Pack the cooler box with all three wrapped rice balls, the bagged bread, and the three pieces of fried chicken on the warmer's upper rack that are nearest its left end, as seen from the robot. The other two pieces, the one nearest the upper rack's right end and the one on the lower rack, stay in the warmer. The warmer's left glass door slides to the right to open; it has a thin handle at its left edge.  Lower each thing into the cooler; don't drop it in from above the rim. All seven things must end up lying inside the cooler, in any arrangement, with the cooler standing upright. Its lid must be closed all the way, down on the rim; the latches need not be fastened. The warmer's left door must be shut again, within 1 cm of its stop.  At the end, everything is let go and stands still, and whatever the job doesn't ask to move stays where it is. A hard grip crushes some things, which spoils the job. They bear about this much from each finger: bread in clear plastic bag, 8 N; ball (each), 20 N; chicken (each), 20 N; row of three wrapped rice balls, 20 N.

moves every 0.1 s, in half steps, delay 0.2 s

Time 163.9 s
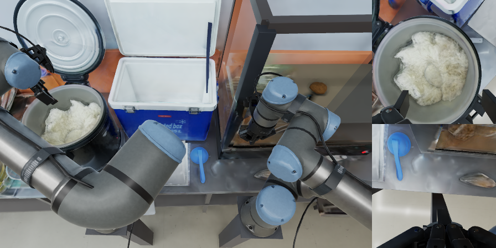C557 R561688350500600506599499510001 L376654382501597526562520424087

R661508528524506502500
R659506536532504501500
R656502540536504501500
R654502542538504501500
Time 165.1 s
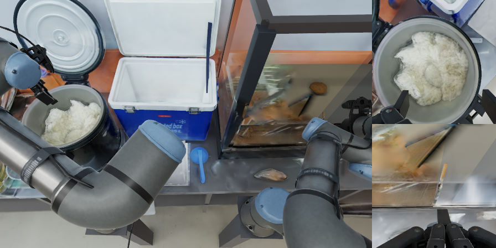C557 R639691369499584554600500502001 L376654382501597526562520424087

R513504509
hold
hold
hold
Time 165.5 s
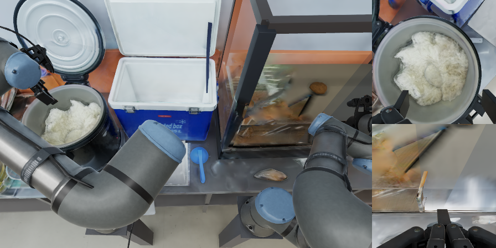C557 R644693372499584554600500502001 L376654382501597526562520424087

hold
R497508518
R497516538
R483520543
R472514532
R433506513
R404502503
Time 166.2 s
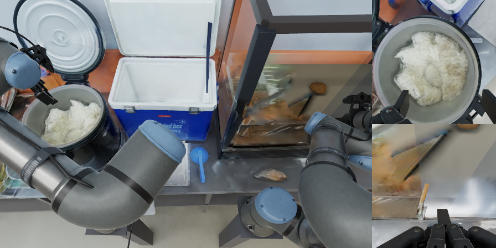C557 R642695378499584554600500502001 L376654382501597526562520424087

R371500498
R365498498
R359498499
R359498499
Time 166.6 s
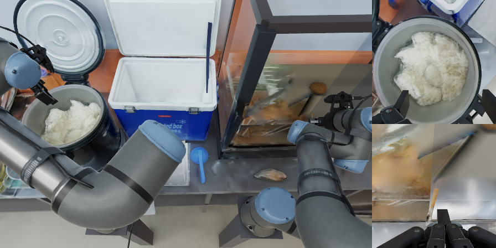C557 R625696379499584554600500502000 L376654382501597526562520424087

R359500499
R359500497
R363500497
R367500496
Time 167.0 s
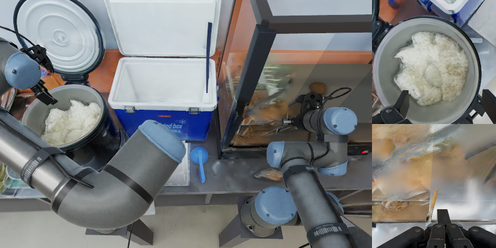C557 R600696378499584554600500502001 L376654382501597526562520424087

R373500496
R377500494
R397498494
R413496495
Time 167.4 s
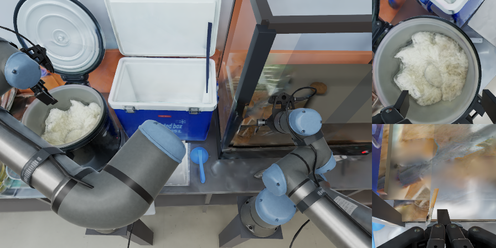C557 R576696378499584554600500502001 L376654382501597526562520424087

R444496496
R456496497
R480496500
R490496501
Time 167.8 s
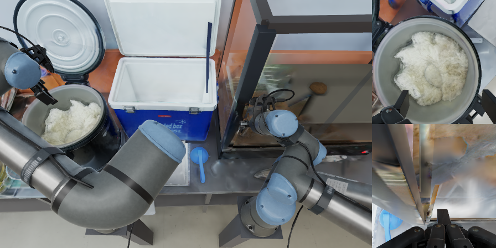C557 R562696377499584554600500502001 L376654382501597526562520424087

hold
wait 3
R509490489
R518480477498500500500
R521466464496500500500
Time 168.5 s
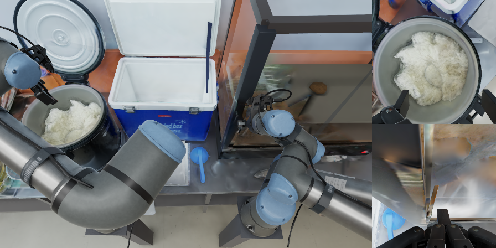C557 R560696377499584554600500502001 L376654382501597526562520424087

R517458461492500501500
R511462463492500501500
R510468469494500500500
R505484484
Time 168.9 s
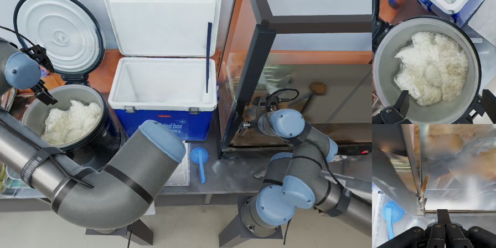C557 R563690371499586552600500502001 L376654382501597526562520424087

R502492494
hold
hold
R510516495496490498500
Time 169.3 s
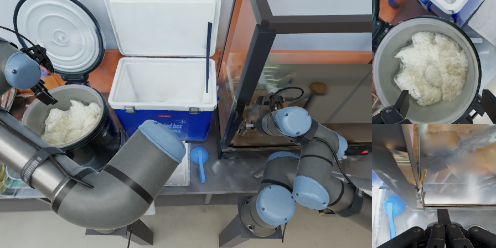C557 R564687368499587550600500502001 L376654382501597526562520424087

R517532489492480497500
R533556481481464493500
R525544486484472495500
R535558487477462494500
R542574473475448494540
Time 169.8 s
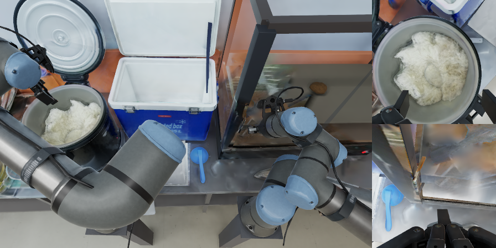C557 R568693366494590544599499516001 L376654382501597526562520424087

R565606457469428488540
R572620440471418490540
R577630434471414488540
R578640442473414490540
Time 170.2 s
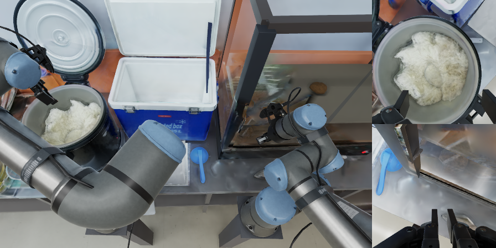C557 R576707360487596526588499548020 L376654382501597526562520424087

R579648454475414492537
R577650478484418497525
R575652490490422503513
R565648505500432506500
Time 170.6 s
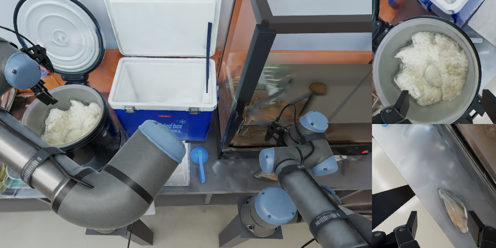C557 R590731351485599503551505586069 L376654382501597526562520424087

R555646510504442506500
R539626509510458503500
R530610504512468501500
R520578502510478501500
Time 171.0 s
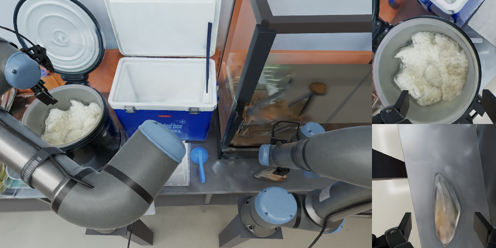C557 R600755352483599496515506599076 L376654382501597526562520424087

R518562503506480502500
R510530503502490500500
R504514502
hold
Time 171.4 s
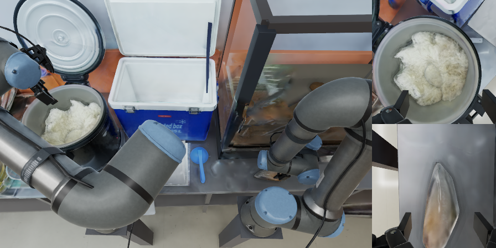C557 R605772354483599499496500600076 L376654382501597526562520424087

hold
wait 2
R502508502500508500500
R502516504500516500500
R502532504498522502500
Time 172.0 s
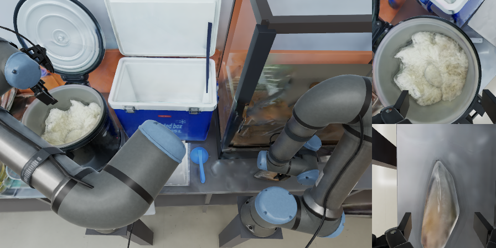C557 R606773354483599499496500600076 L376654382501597526562520424087

R500542506500522502500
R500552504500514500500
R498556500500506500500
R498550498
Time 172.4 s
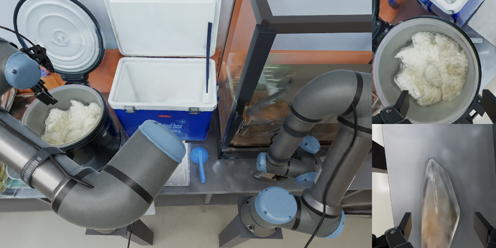C557 R606778355483598502508500600076 L376654382501597526562520424087

R496542500
R498528500
R498522500
R500512500500500500478
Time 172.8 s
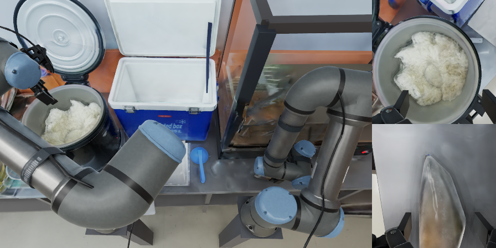C557 R606786355483598502509500600076 L376654382501597526562520424087

R500506500500500500478
R500502500500500500478
R500502500500500500493
hold
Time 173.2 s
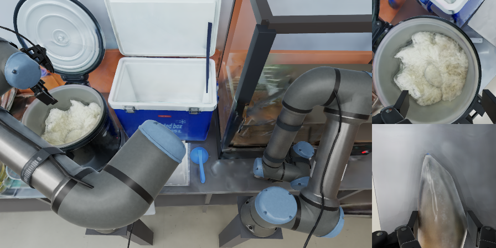C557 R606788355483598502509500600057 L376654382501597526562520424087

hold
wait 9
R515498489502498498500
R532498477506494496500
R548498466508490493500
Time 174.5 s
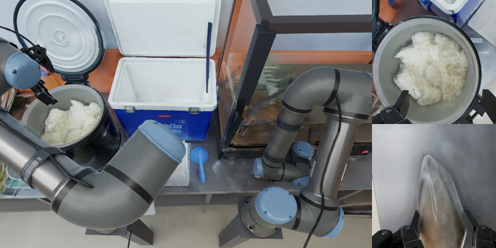C557 R606789355483598502509500600054 L376654382501597526562520424087

R550498466510490493500
R550496466509490491500
R551496464509492491500
R551498464510490493500
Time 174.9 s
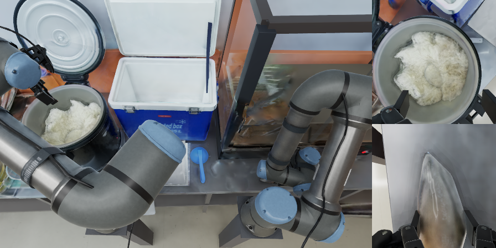C557 R613788350486599506504494600054 L376654382501597526562520424087

R551498464510492493500
R549498464510492493500
R550496466510494493500
R546496466508496495500
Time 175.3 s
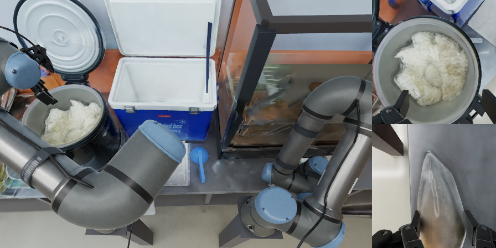C557 R623788344491599512498488599054 L376654382501597526562520424087

R542496473508496495500
R525498486506498498500
R512498495
hold
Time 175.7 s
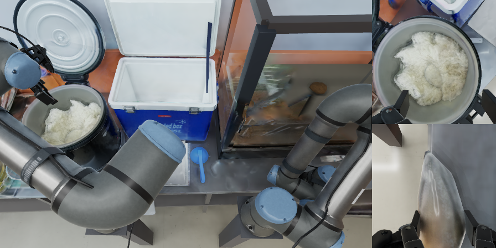C557 R630787338493599515495484599054 L376654382501597526562520424087

hold
hold
R500498500500500500517
R500498500500500500517
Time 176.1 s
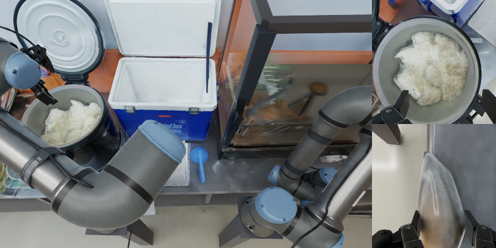C557 R631787338494598517494483598054 L376654382501597526562520424087

R506506500508502495516
R510514499515504491500
R510522497515504491500
R506522498510504495500
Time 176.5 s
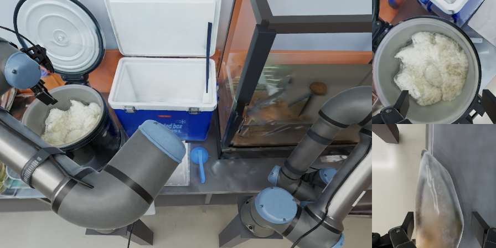C557 R632788338495598520495480598070 L376654382501597526562520424087

R502514500504502498484
R502506502502500500484
R500500502500500500485
hold
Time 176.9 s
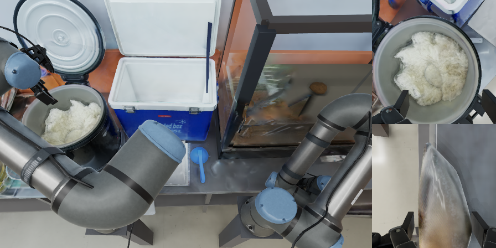C557 R633791338499597525496475597070 L376654382501597526562520424087

hold
hold
hold
hold
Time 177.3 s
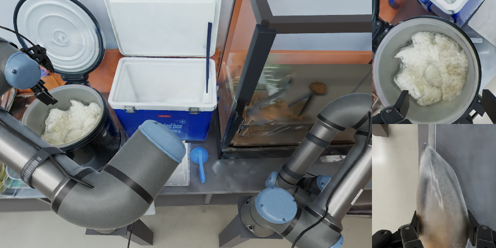C557 R633791338499597526496474597055 L376654382501597526562520424087

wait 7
R500478500
R500454500
R502422502
R502410502
R502418502
R502436502
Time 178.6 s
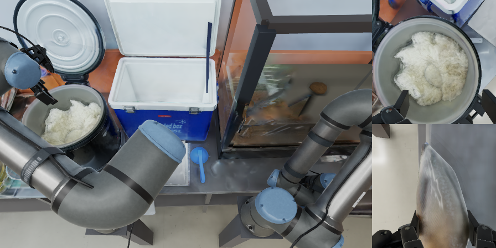C557 R633784338499597525496475597055 L376654382501597526562520424087

R502468502
R502486502
hold
hold
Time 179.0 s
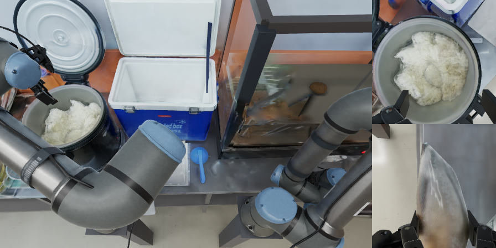C557 R633772338499597525496475597055 L376654382501597526562520424087

hold
hold
R496476506498498500500
R489454511496496502500
R488420525491486509500
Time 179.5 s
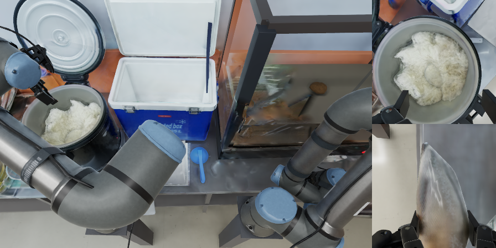C557 R633772338499597525496475597055 L376654382501597526562520424087

R492436521493486509500
R497412532489478513500
R474394528487486509500
R459352539487490507500
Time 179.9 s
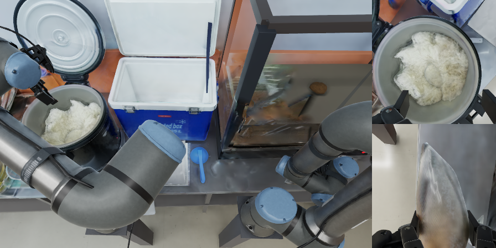C557 R631761341493598520490480597055 L376654382501597526562520424087

R426354528490510497500
R412360523493522490500
R395370516495530486500
R389374513493530489500
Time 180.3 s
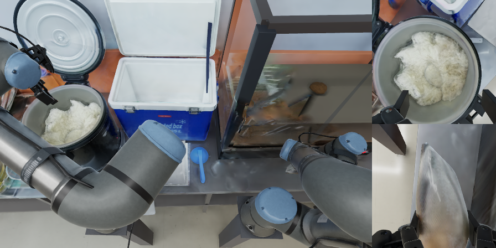C557 R622738346490599512489487599055 L376654382501597526562520424087

R387378515491526493500
R385380515490524497500
R383384517490524501500
R379388515490526501500
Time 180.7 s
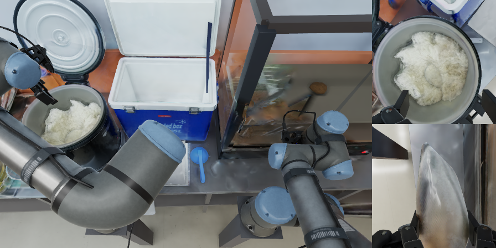C557 R605718348497600508505492600055 L376654382501597526562520424087

R369400514492526499500
R361410515494526498500
R351428516496526498500
R345442516498526498500
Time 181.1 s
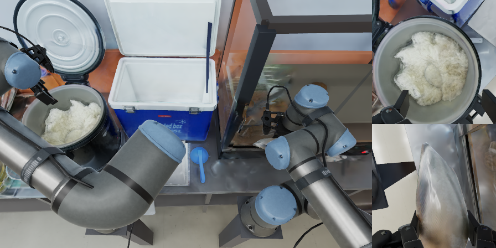C557 R583698351498600502520499598055 L376654382501597526562520424087

R341460516498526498500
R339468519500524498500
R340476533500524498500
R341478543502522498500
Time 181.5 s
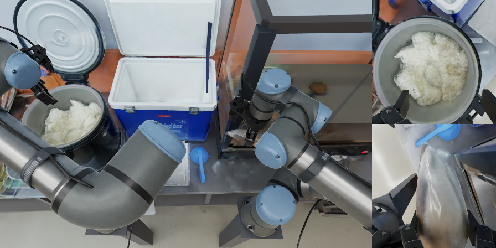C557 R552687354500600500538500593055 L376654382501597526562520424087

R351486564502524496500
R355488574502522494500
R365494595499522492500
R372496604499520490500
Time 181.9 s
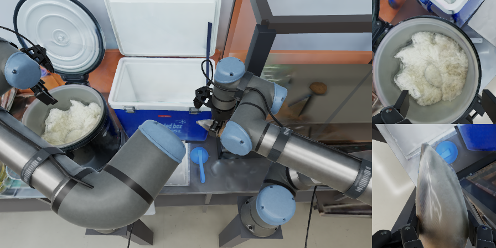C557 R524683362502600501551498586055 L376654382501597526562520424087

R381500616501520490500
R381502618501518488500
R385502617501516488500
R383502617501516488500
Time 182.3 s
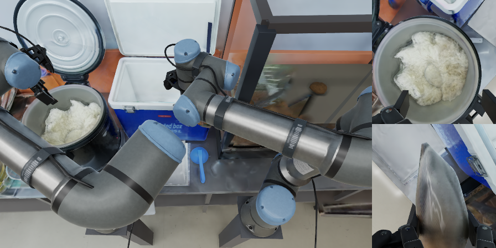C557 R503683379507600500560496580055 L376654382501597526562520424087

R385500615503514490500
R385500617505514490500
R385502619505510488500
R385504619507510487500
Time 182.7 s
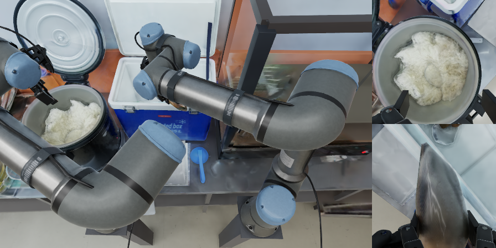C557 R482683400515599500568490573055 L376654382501597526562520424087

R389518621509506487500
R393534621511506489500
R420578609515502491500
R443608595520500496500
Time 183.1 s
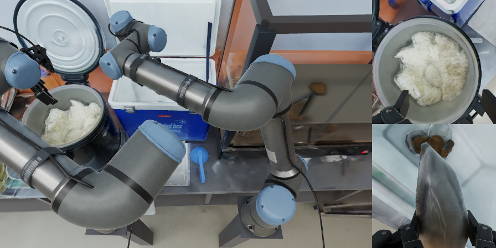C557 R459685424523597504571481568055 L376654382501597526562520424087

R479642568524498502500
R498652550527500506500
R516662527523510506500
R518658519519518509500
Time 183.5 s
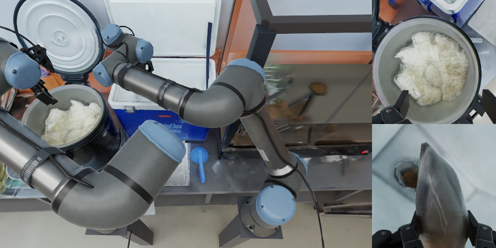C557 R450705440524596516571471565055 L376654382501597526562520424087

R512660505507524508500
R512662499500526504500
R504638494494524500500
R499618490492520499500
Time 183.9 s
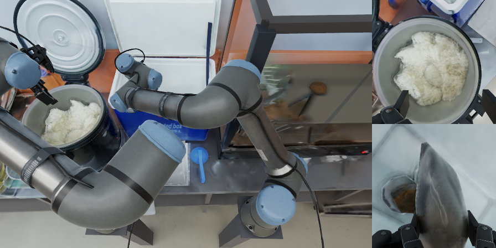C557 R453734443522595523578469554055 L376654382501597526562520424087

R498586494494512498500
R498566498496506500500
R500534500
R500516500
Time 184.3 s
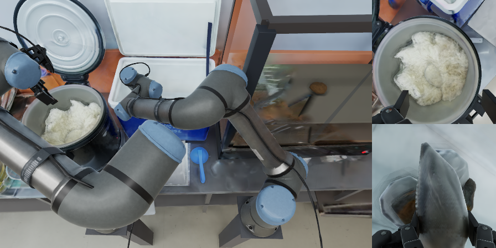C557 R453754442525595516584470546055 L376654382501597526562520424087

hold
hold
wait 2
R500500500500500500514
R500500500500500500514
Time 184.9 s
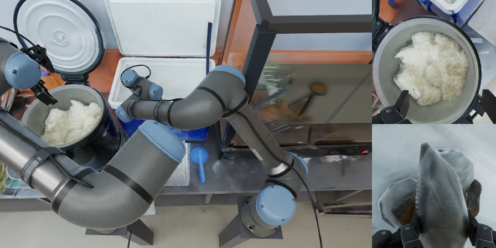C557 R453757442525596516584471545055 L376654382501597526562520424087

R500498500500500500514
hold
R498476498
R498454498
